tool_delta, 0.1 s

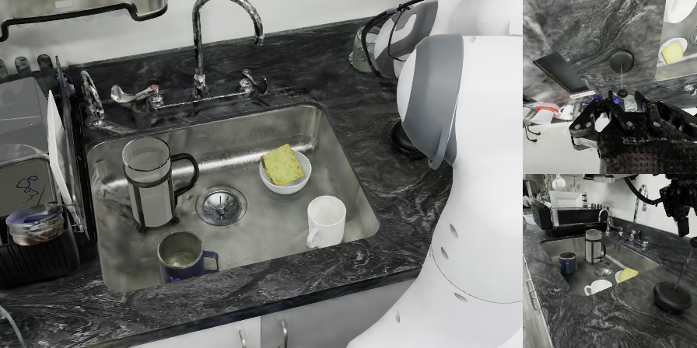R 338 808 966, 4 89 46, -100 1 7, 55. Camera 1001, 1 75 67, 100 -1 0

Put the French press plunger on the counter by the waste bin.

R503499434500500502500
